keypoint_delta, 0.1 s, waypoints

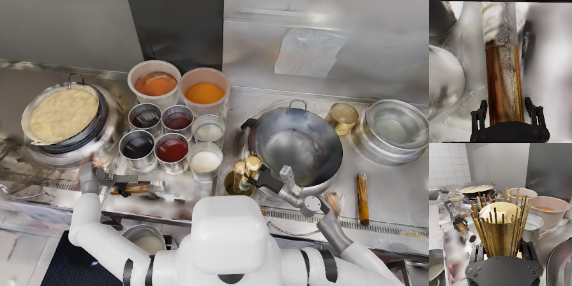R 152 937 477, -80 3 61, 61 -1 80, 54. L -427 1261 540, 34 93 17, 3 17 -98, 71. Camera 1293, 1 84 54, 100 -1 0

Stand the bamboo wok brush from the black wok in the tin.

R505533503524500532475502467 L502500499497501497497500506
